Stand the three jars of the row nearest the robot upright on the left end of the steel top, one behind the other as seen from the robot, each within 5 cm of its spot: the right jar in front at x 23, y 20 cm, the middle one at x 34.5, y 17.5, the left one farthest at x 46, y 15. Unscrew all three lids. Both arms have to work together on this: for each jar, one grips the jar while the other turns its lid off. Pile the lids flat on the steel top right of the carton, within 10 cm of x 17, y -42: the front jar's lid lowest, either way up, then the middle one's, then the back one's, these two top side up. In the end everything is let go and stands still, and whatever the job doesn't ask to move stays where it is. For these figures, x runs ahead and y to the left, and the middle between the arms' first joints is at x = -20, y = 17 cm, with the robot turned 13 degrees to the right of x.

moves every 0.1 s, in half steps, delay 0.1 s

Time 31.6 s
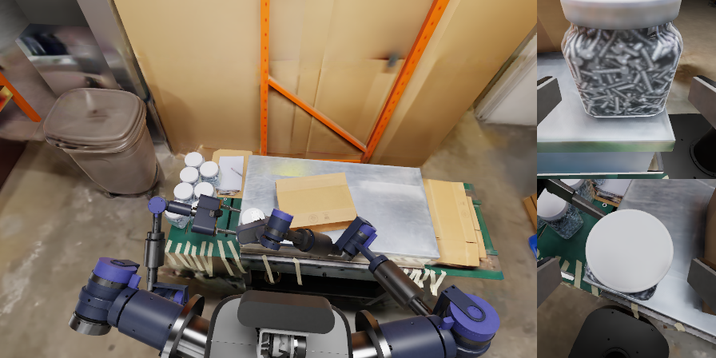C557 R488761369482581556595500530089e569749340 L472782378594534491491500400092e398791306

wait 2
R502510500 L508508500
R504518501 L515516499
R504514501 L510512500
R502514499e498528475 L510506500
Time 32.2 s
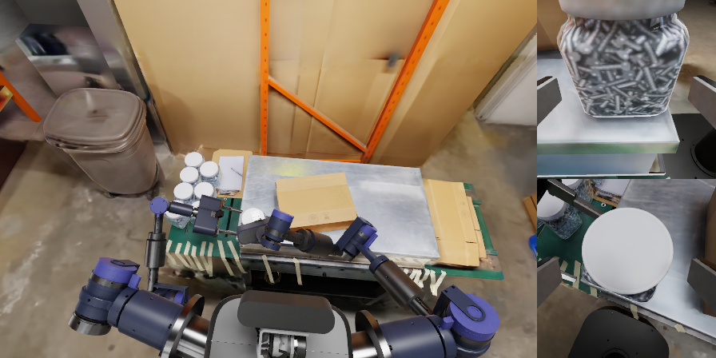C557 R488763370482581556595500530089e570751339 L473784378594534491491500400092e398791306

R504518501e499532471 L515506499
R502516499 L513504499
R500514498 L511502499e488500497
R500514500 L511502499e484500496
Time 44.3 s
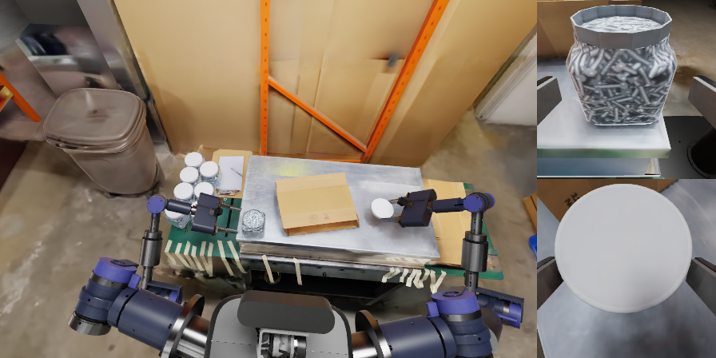C557 R628778388447579531554503584088e679764293 L472779378594534491491499400092e392790308

R608584487500514492490e538482411
R567550488499510494490e521486448
R529520493e510494478
R506504499
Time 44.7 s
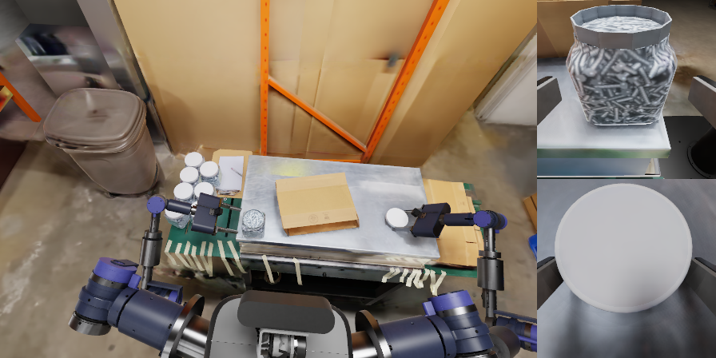C557 R644791385454581535560500580087e685761279 L472779378594534491491499400092e392790308

hold
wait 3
L500506502499502504500e496498507
L497522505496504517500e483492529
L487542509489504534500e467484552
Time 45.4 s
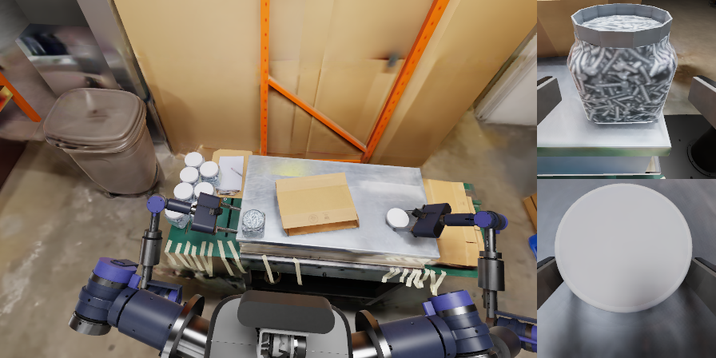C557 R644791385454581535560500580087e685761278 L472780379592539490490497401092e389789312

L471560518486502548500e452474571
L449572531487496561500e442462585
L421580544486488573500e436450591
L392578556489480578500e434440593
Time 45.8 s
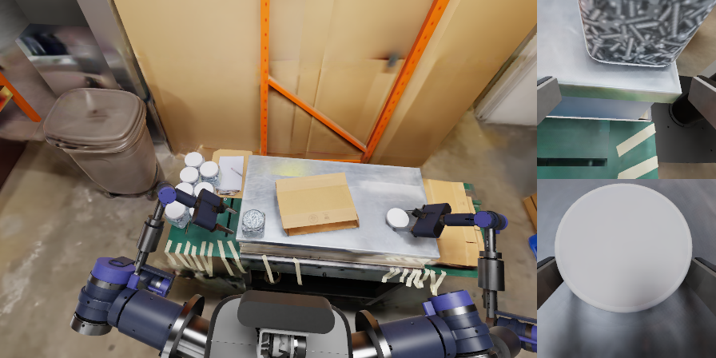C557 R644791385454581535560500580087e685761278 L461796384567573485498482402092e379782327

L368564567495474579500e433434587
L352548573500468576500e436430577
L348528572506464567500e442432562
L362512561508466558500e451440548
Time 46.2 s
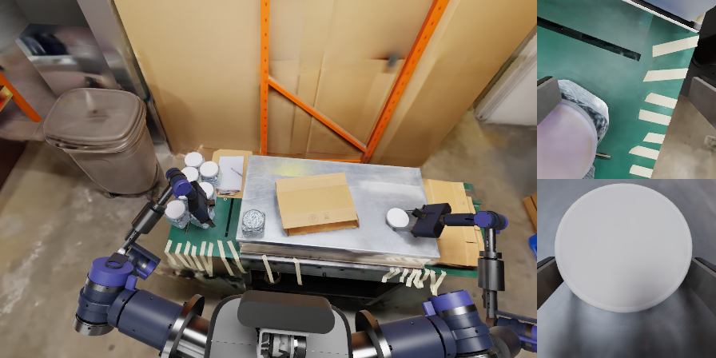C557 R644791385454581535560500580087e685761278 L432807398521598494531488406092e367769342

L390502547508474543500e465454535
L433498529504484526500e481472520
L475498510502494509500e492488508
L495500503
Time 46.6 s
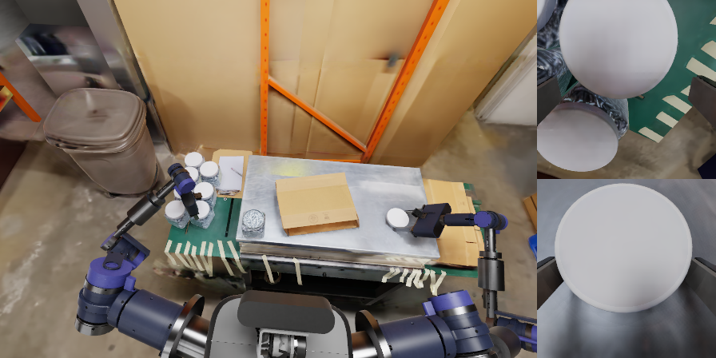C557 R644791385454581535560500580087e685761278 L416807405500600499544499410092e361762348

hold
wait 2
R500510500 L496510499
R500520500 L494520499
R500520498 L494524499
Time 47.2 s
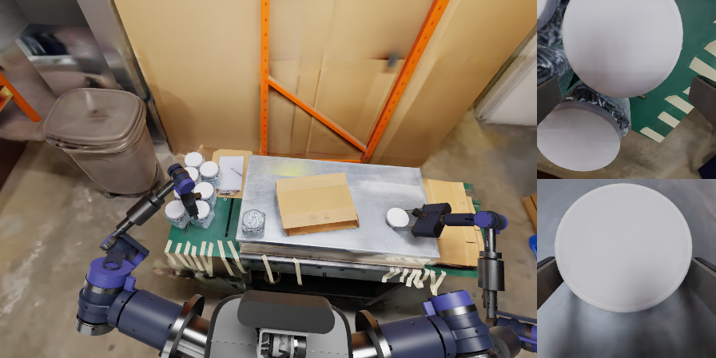C557 R644792386453581536560500580087e685762278 L416809405500600500544500410092e360762347

R500516498 L496526499
R500512500 L498526500
R500510500 L502526500
R500508500 L508520502
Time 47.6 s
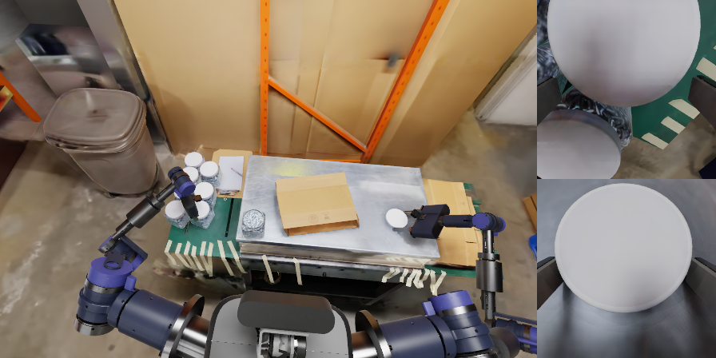C557 R644794386453581536560500580087e684763277 L415814405500600500544500410092e360763346

R498504500 L513512505
R498502500500500500514 L517506508
L518502509
L513500505500500500460
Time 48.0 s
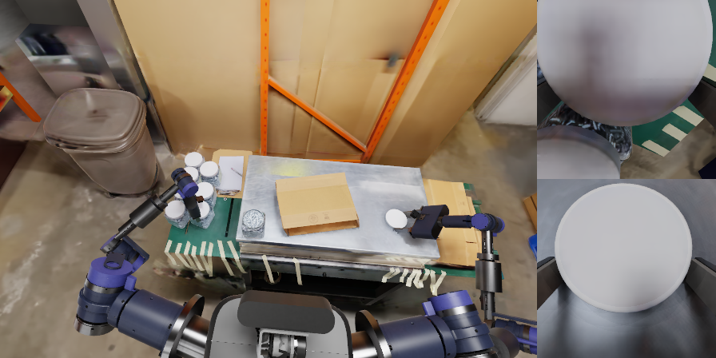C557 R644795386453581536560500580093e684763277 L418816406500600499544500410092e361764346

L504500501500500500460
L500500500500500500460
L502500500500500500460
L502500500500500500460
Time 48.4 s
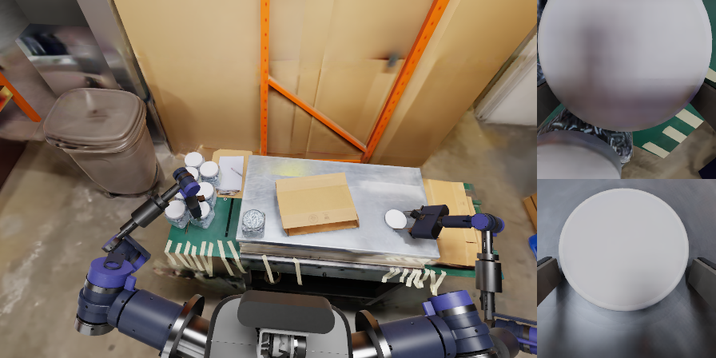C557 R644795386453581536560500580091e684763277 L418816406499600499544500410090e362764347

R505498495
R510494492
R510492494
R508490494
